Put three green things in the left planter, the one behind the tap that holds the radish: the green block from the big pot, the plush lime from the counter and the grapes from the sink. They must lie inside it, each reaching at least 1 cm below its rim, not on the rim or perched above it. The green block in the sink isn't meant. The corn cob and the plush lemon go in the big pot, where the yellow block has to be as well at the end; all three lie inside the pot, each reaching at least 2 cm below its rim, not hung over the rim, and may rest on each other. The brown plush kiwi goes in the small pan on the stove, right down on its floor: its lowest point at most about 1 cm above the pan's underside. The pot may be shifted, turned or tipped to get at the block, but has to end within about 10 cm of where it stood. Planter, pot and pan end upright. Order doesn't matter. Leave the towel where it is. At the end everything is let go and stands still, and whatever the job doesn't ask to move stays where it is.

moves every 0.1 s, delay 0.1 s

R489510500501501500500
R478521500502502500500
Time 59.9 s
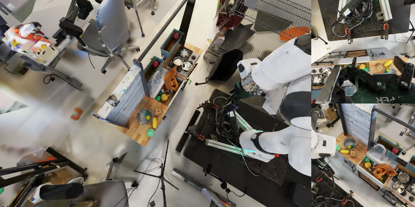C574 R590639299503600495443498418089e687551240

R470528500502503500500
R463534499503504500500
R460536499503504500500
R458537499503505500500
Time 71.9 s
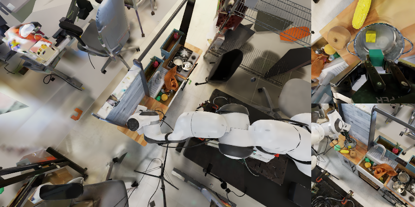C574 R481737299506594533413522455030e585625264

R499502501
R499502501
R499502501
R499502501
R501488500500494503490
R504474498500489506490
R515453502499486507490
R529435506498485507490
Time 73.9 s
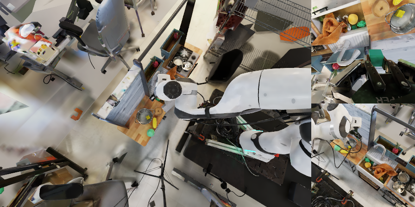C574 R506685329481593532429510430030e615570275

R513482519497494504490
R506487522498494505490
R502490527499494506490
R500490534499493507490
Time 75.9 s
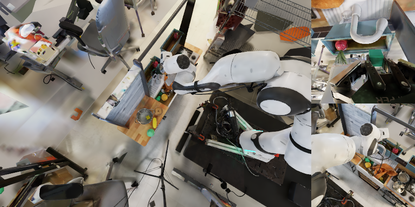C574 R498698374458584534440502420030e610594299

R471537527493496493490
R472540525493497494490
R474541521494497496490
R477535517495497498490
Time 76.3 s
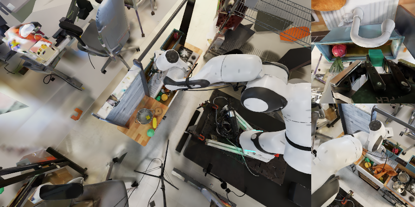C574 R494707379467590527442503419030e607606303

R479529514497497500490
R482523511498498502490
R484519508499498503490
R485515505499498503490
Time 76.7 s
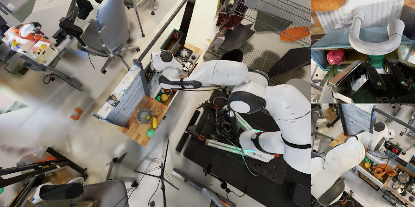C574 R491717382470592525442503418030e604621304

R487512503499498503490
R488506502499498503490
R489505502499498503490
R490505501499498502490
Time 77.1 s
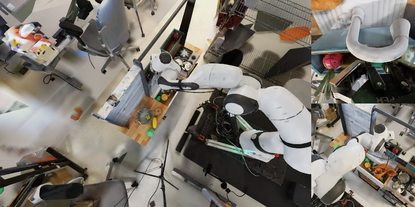C574 R490721383469592525442502419030e603627304

R491506501499497502490
R490507501499497502490
R491505501499497503490
R491502500499498503514
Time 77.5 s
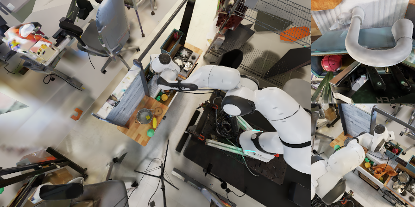C574 R489724383470592525442503418030e603631303

R492500500499498503509
R492498499499498503509
R492497499499498503500
R492497499499498502500
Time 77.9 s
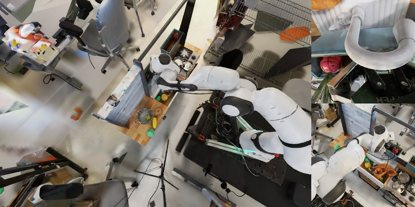C574 R489724383469592524442502418038e603633303

R493498499499498502500
R495500500
R498501500
hold
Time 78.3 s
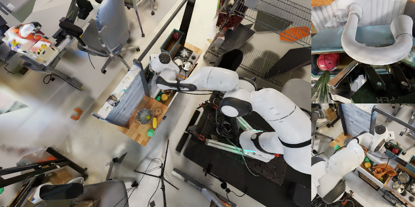C574 R487724383467591523443500417038e602634303

hold
hold
hold
hold
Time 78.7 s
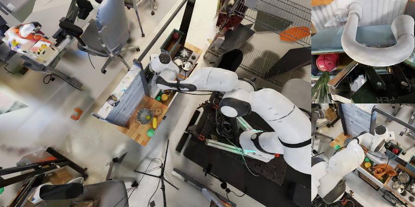C574 R487724383467591523444500417038e602634303

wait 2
R502485498
R504471497
R506458496504500505500
R508463495504500506500
R516461493507501510500
R531456484508502511500
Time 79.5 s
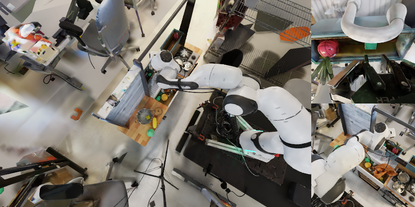C574 R484714383460588526445500417038e603625303

R545448474509503512500
R557456463505504506500
R559480460500503500500
R565502451496503495500
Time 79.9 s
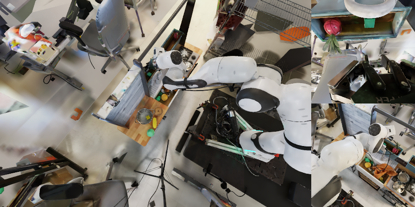C574 R485696383448577535444500417038e607607303

R562502452497503497500
R551496463499503499500
R548492462499504499507
R547493460498504498507
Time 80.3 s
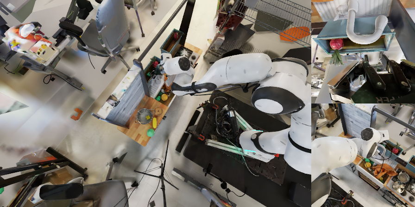C574 R498698371450580534443499418040e610592298

R548495455497505498505
R542495461498504498500
R541498460497505498507
R540500458497505497507
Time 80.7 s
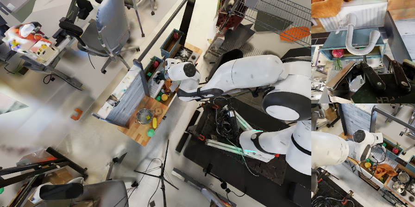C574 R505699362453582533441500419046e611585293

R541503454496506497505
R536502461496505498500
R533503460496506498507
R532505460495507498507
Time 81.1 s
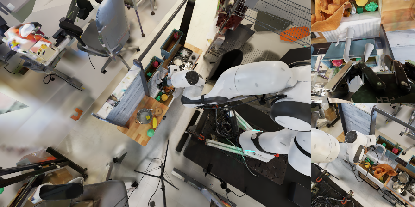C574 R511702351458585532440500420053e611579285

R532508456495508497507
R528506462495507498500
R526507460495507498507
R525508460495508497507
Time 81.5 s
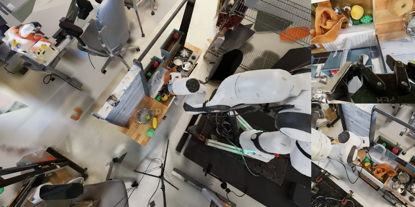C574 R515706340463588530437500422060e609577279

R526510457495509496507
R524508464495508497500
R521508462495509496507
R520509462495510496507
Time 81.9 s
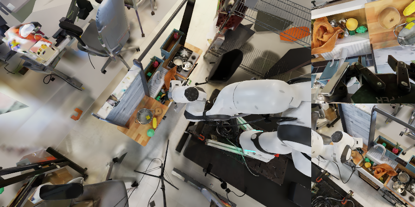C574 R517710328467590528434499425067e607576272

R519511459495510495507
R517509465496509496500
R514510464496509496507
R512512465496510496507
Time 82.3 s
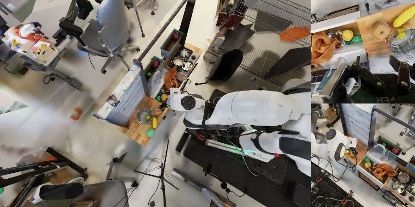C574 R518714315473593526430500429073e605576265

R510515462495511496507
R510514470496509497500
R506516470497509497505
R502517470497510497505e491508478
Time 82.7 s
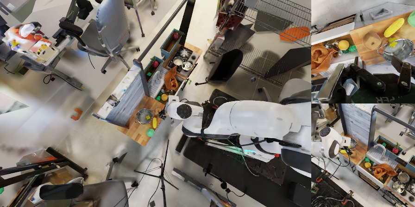C574 R518718304478595523427500432081e604576260

R498519466497511496506
R497515473498510497500
R493516474499509497500
R490516476499510497500
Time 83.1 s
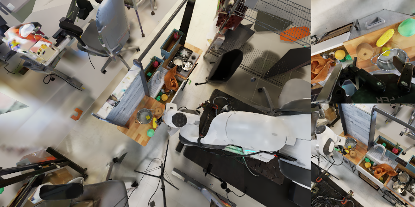C574 R516722292483596521423500436086e601578254

R488518474499511497500
R489515480499510498500
R487516478499510498500
R484517476499510498500
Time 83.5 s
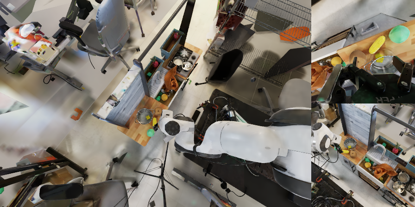C574 R512727281487597520419502441086e598583248

R481519473498511498500
R484516478498509498500
R482517479499509498500
R482517482499509498500
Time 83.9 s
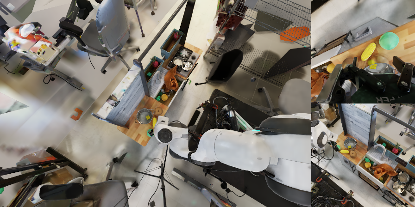C574 R507730273491598518417502445086e595588245

R481516483499509499500
R483515485499509499500
R488512492500508499500
R490512497500507499500
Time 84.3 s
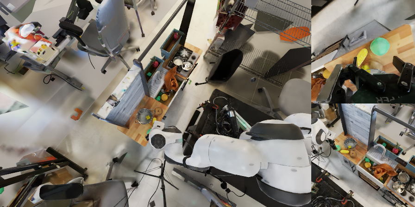C574 R501734265493598517415503448086e593593242

R492511500500507500500
R493511501500507500500
R495510502500506500500
R495510501500506500500
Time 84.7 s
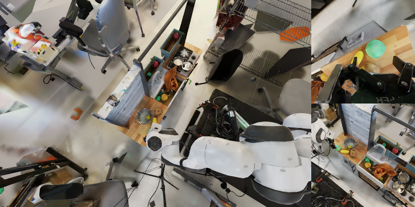C574 R498737262494598517413503450086e591598241

R496509501500506500500
R496509502500506500500
R497507502500506500500
R499506504501506500500
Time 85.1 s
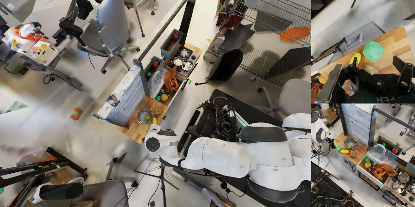C574 R496738261494599516413503451086e590600241

R500504505501505500500
R501502506501505500500
R502501507501505500500
R503501508501505500500
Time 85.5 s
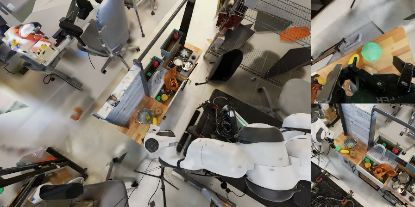C574 R495739260495599516413503451086e589601241

R503501508501505500500
R503501508501504500500
R502500507
R502500506
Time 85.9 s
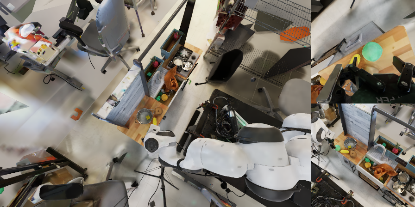C574 R496740261495598517411503454086e589602241

R501500503
R501500501
hold
hold
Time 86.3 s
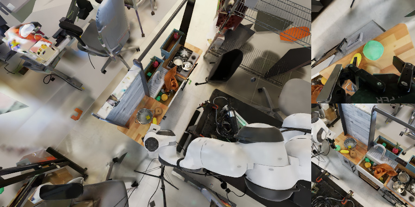C574 R496740262495598517411504455086e589603241

R494513502
R487526503
R485527503
R486532503
R489534503
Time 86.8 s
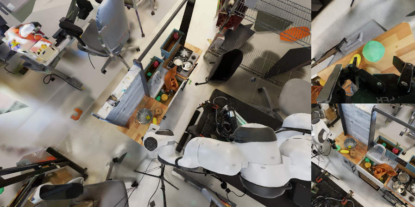C574 R495746263496598518411505455086e587607241

R492530502
R493527501
R493521499
R492517498
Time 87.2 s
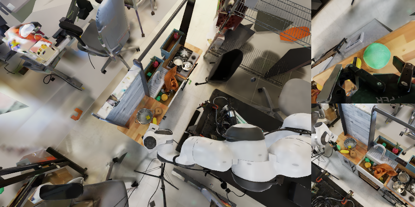C574 R495753265497598519411506455086e586614242

R491513497498500502500
R491511497498500502500
R492509497498500502500
R493508496497500502500
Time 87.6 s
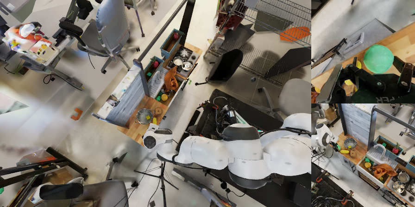C574 R495757266498598519411507455086e585617242

R494506496497500502500
R494504496497500502500
R494502496498500503500
R493501496498500503500
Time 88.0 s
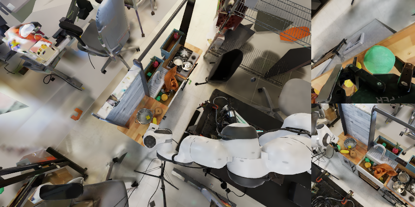C574 R495758266498598519411507455086e585618243

R494501495498500503500
R495500496
R497500498499500502460
R499500499499500501460
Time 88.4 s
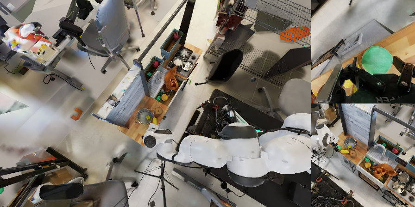C574 R494758265496598518411504455085e585618243

R500500499499500500460
R500501499500500500460
R500500499500499500460
R501500500500499500460
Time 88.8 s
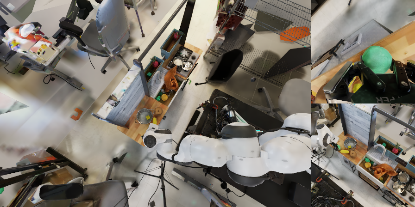C574 R493758265496598517410504456058e585618243

R501500500500499500460
R501500500500499500460
hold
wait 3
R502493498
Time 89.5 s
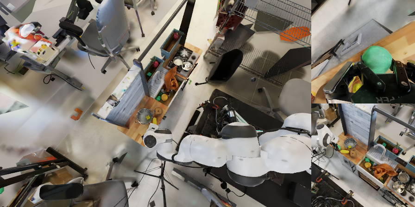C574 R493758265495598517411503455058e585618243

R504486497
R504473495
R506461493
R508446491
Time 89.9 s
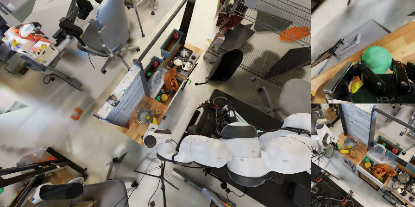C574 R492756264494598517411503455058e585617243

R511435490
R514448494
R517463498501501496490
R519480502501501496490
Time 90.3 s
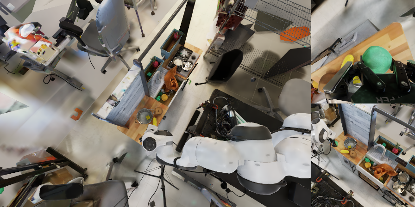C574 R490743261492598516411500454058e587608242

R518490505502501496490
R515494505502501496490
R512493504502500496490
R509492502502500497490
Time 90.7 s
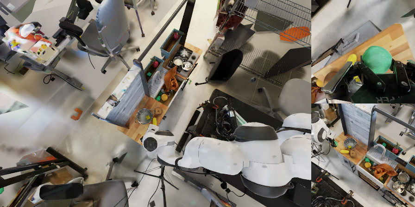C574 R493741261494599516411502455058e588604241

R506492501
R503494500
R502497501
hold
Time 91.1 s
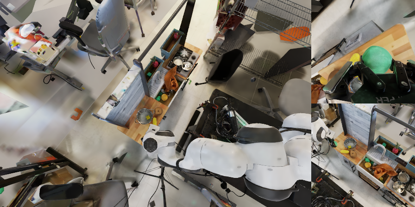C574 R495739261496598517411504455058e589602241

R499502502
R499503501
R498502501
R498502501
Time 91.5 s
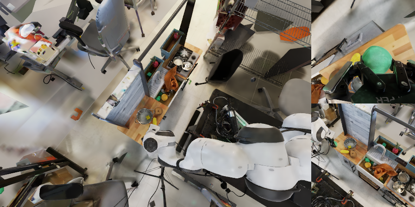C574 R495739261496598517411504455058e589602240

R498502501
R498502500
R498502500
R498502500
R502491512500499502490
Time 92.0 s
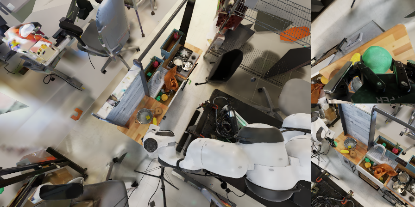C574 R495739261496598517411504454058e589601241

R507481525501498502490
R511474536501496503490
R515469541500495504490
R517467541500494504490
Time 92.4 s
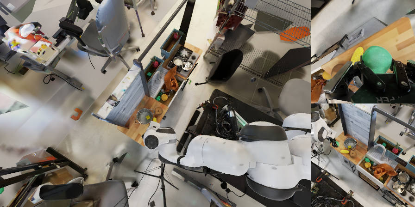C574 R496736268495598519411504454058e590599243

R516472530500494503490
R516474529500494503490
R515474529500493504490
R515473534500493504490
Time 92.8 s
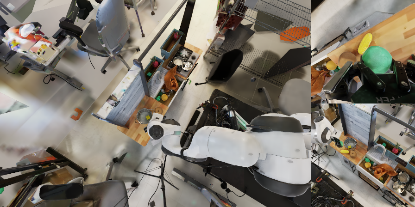C574 R499729280492598520413503450058e593592248

R513477529500494504490
R513476531501494504490
R512476532501493504490
R512474535501492505490
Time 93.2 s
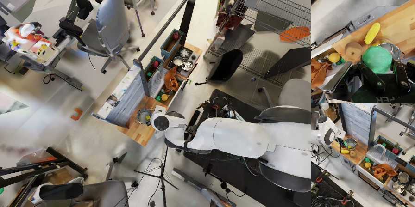C574 R502723292488597521416501446058e596586253

R511478529501494504490
R511477531501494504490
R509477532501493505490
R509475536502492506490
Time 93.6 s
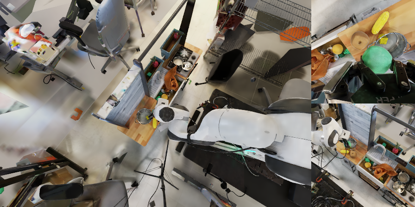C574 R504718301484596522418500443058e598583257

R508479529501493505490
R507479530501493505490
R506478530501493506490
R505476534502492506490
